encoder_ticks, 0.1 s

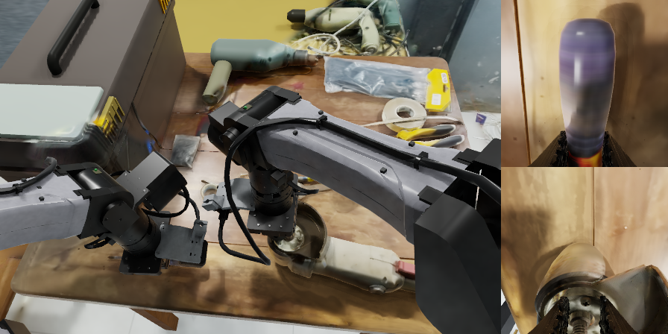R joints 48 119 98 -76 -2 -40, 245 -33 87, -10 -7 -99, 99 -5 -10, 23. L joints -34 88 45 -43 2 53, 199 167 29, 3 -7 -100, -100 -4 -3, 24. Camera 12 -47 636, 54 11 -84, 11 -99 -6
2590,3405,3162,1189,2030,1589,23,1660,3047,2558,1558,2071,2651,24

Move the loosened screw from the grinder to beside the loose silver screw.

2588,3394,3140,1219,2025,1587,22,1659,3059,2540,1570,2070,2651,0
